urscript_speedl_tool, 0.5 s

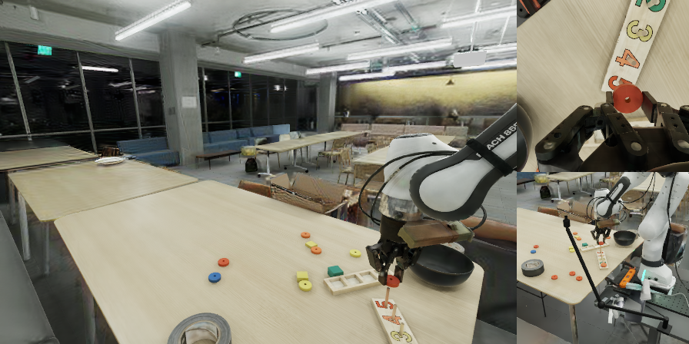R 314 404 525, 0 100 0, -98 0 -21, 37. Camera 498, 0 25 97, 100 1 0

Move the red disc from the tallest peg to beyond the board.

speedl(in_tool([0.002, 0.109, 0.015, 0.00, 0.00, 0.00]), a=5)
rq_move(180)
